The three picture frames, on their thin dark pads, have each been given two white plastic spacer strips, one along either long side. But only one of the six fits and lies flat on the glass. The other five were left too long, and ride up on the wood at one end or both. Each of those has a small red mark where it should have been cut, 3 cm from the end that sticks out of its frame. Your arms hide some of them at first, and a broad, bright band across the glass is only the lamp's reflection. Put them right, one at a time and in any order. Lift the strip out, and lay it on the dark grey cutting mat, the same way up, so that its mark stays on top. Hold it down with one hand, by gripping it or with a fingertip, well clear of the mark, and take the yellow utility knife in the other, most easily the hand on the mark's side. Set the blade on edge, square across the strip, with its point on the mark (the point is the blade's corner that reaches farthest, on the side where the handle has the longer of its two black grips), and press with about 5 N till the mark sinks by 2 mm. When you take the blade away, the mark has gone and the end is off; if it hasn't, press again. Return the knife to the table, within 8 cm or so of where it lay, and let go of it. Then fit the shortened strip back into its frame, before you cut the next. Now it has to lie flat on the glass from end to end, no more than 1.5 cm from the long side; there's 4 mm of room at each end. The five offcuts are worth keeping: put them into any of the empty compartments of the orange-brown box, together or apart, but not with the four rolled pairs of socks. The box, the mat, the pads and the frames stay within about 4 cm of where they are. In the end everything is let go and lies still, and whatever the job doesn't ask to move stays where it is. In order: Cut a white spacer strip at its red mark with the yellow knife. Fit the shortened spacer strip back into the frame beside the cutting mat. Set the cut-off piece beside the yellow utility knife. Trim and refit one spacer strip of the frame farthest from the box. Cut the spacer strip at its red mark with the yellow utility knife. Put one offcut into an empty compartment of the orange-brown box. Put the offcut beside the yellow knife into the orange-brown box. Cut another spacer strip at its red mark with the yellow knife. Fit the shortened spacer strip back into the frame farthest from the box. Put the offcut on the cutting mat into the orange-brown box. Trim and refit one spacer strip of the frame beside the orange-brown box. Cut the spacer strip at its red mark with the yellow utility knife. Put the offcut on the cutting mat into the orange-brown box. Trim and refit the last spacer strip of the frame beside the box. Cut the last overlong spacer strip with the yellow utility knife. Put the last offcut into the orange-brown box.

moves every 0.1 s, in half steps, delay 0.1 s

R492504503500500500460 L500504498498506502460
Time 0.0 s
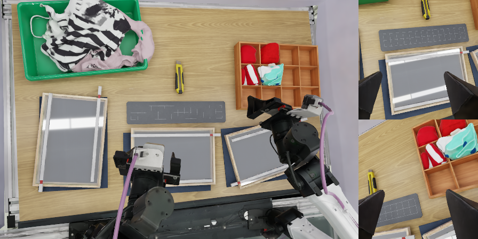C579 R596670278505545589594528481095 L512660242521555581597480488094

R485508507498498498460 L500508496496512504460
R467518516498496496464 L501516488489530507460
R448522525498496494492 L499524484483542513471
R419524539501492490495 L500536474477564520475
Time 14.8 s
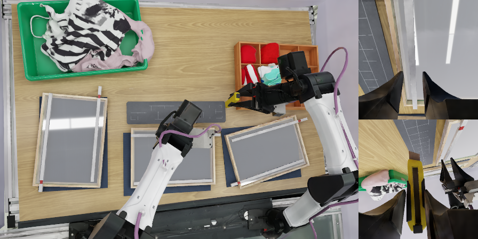C579 R576683277447584488495483402028 L527707251525597500502499400027

L502510502
L502506502
L502506500
L500504500
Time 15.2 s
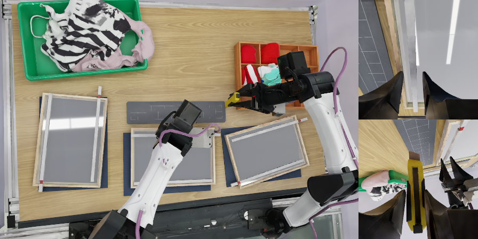C579 R576684277447584488495483402028 L527708251525597500502500400027

hold
hold
hold
hold
L500500500500500500473
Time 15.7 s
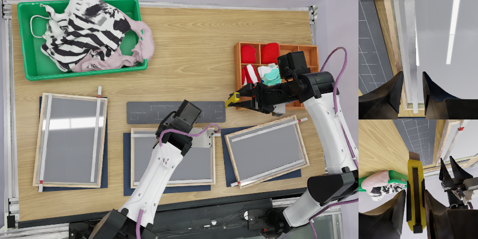C579 R576684277447584488495483402028 L527709251525597500502500400027

L500500500500500500473
L500500498500500500483
L500500498500500500492
L500500500500500500492
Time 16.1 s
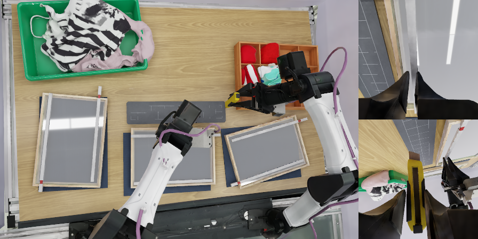C579 R576684277447584488495483402028 L527709251525597500502500400009

L500500500500500500492
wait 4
L500494500
L500486500
L498470498
L498454498
L487438487
L478424476
L468424474
L458428471506500494492
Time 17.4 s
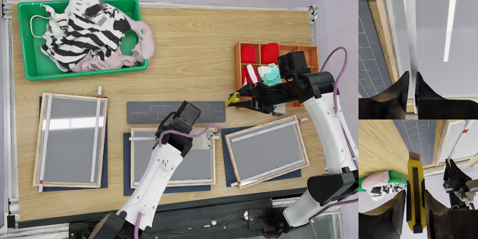C579 R576684277447584488495483402028 L525706249523597498502498400009

L457454485504498496492
L462478499
L491492539
L513496571
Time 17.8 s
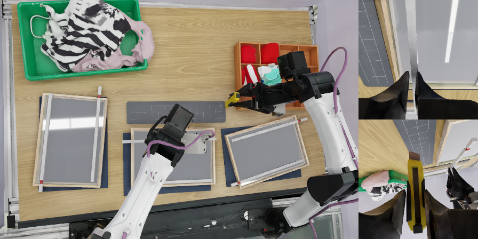C579 R576684277447584488495483402028 L520700247524597501503500400009

L537502601500500498492
L550504616
L545508601
L537512581
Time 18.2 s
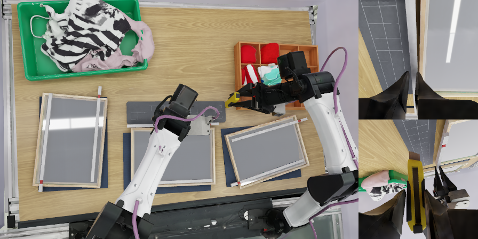C579 R576684277447584488495483402028 L525704262524597501504500400009

L522516554
L516518537
R496504498500498500490 L506518522
R492508495498496500490 L507514519
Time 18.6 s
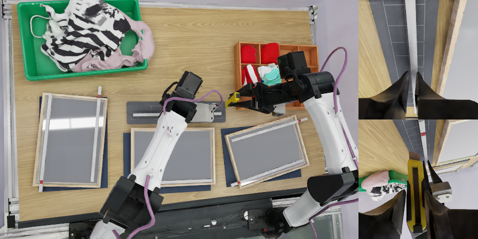C579 R576684277447584488495483402028 L528710269523597499504498400009

R481520489498492500490 L507508519506500494492
R473530484498490500490 L507506517506500494492
R463544479498488500490 L503510510
R458556475500486500490 L500510506500500498492
